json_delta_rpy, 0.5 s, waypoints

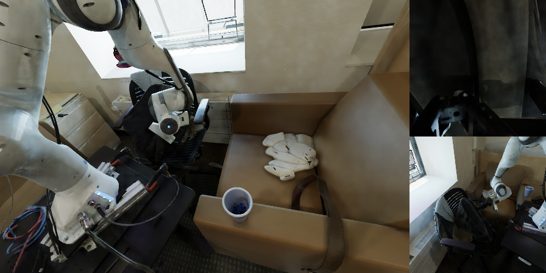R 517 116 -37, 57 66 -48, -13 65 75, 68. Camera 30 -551 533, 51 48 -71, 52 -83 -19

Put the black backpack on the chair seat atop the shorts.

{"arm": {"position": {"x": -5.6, "y": -2.9, "z": -4.5}, "rotation": {"roll": -0.6, "pitch": 0.4, "yaw": 0.0}, "grip": 0.86}}
